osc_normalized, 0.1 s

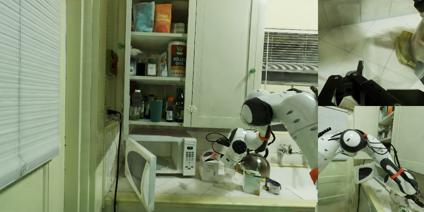R 679 -385 103, 62 -57 -53, -67 -74 1, 81. Camera -80 524 511, 91 -41 -4, -41 -91 4

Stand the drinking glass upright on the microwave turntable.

[-0.006, 0.003, 0.048, 0.000, 0.000, 0.000, 0.09]
